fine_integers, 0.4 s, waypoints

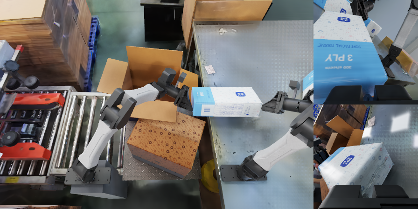R 275 -461 425, 52 68 -52, 24 -70 -68, 0. L 295 -133 391, -46 -88 -15, -74 28 61, 0. Camera -122 46 1212, 48 -1 -88, -2 -100 0
27474,-46149,42469,-22154,-62,-7599,0,29457,-13281,39060,13273,-11054,3201,0

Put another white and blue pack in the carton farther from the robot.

26243,-43460,46370,-20785,1431,-6999,0,28444,-13866,44514,12415,-11589,3752,0
